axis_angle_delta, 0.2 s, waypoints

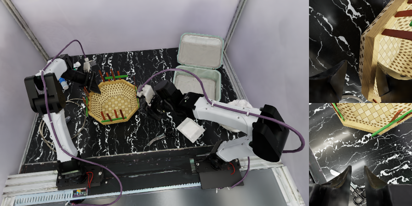R 210 -17 144, 33 69 -65, 90 -44 -1, 22. L 424 257 61, 9 -68 -73, -49 -67 56, 50. Camera -179 -18 848, 53 -3 -85, -9 -100 -1

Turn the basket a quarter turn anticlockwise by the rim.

right position: 0.1 0.7 1.8; rotation: 0.75 -0.48 0.45 3.4
left position: 0.2 -0.5 1.4; rotation: -0.86 -0.51 -0.02 3.5; gripper: 5.0
